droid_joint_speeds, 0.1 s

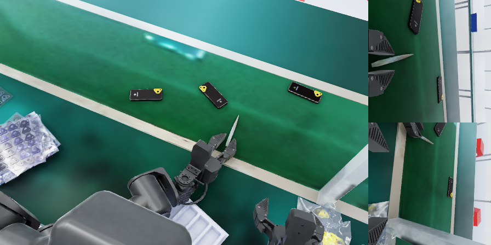R joints 31 -25 -17 -158 -56 62 -29, 380 -240 122, 82 10 -57, 11 -99 -1, 104. L joints -5 3 -33 -98 10 25 25, 546 -25 19, 92 -16 -35, -18 -98 -1, 27. Camera 39 -107 972, 46 21 -86, 42 -91 0

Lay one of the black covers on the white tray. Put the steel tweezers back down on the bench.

[-0.44, 0.02, 0.97, 0.34, 0.64, -0.29, -0.28, 0.43, -0.14, 0.35, 0.19, -0.81, 0.35, 1.19, -0.32, 0.40]
